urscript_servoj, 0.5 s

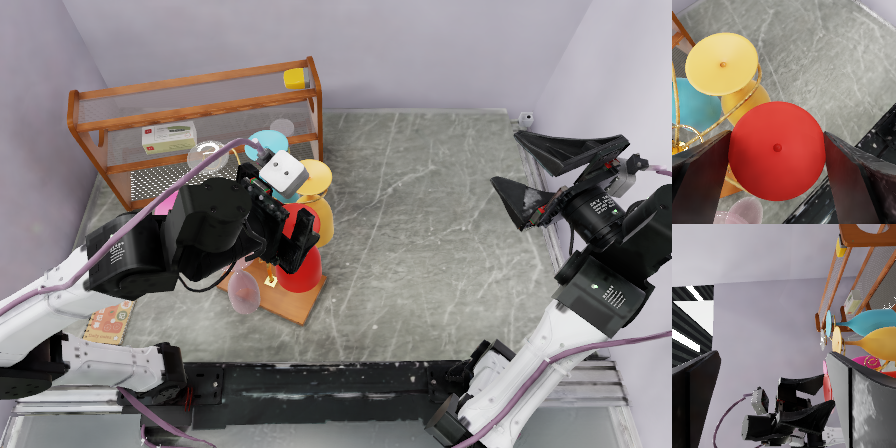R joints -44 44 74 -31 -70 91, 194 -257 474, 90 44 0, -1 2 -100, 89. L joints -71 65 90 -51 -25 -12, 159 43 379, 66 -63 -40, -69 -73 1, 75. Camera -189 -3 949, 51 -2 -86, -1 -100 2
servoj([-0.7629, 0.7635, 1.2957, -0.5463, -1.2198, 1.5811]) # right
rq_move(2) # right
servoj([-1.2379, 1.1378, 1.5688, -0.8848, -0.4433, -0.2050]) # left
rq_move(42) # left

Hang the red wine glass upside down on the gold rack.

rq_move(0) # right
servoj([-1.2132, 1.0894, 1.4591, -0.8017, -0.4194, -0.2167]) # left
rq_move(81) # left
